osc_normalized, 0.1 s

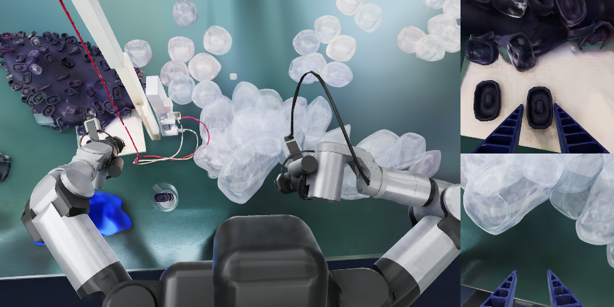R 313 -153 211, 23 14 -96, 26 -96 -8, 38. L 529 442 30, 59 19 -79, 31 -95 0, 40. Camera 64 27 1197, 33 -1 -94, -4 -100 0

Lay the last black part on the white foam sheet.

[0.000, 0.000, 0.000, 0.000, 0.000, 0.000, 0.27, -0.029, -0.012, 0.069, 0.000, 0.000, 0.000, 0.12]
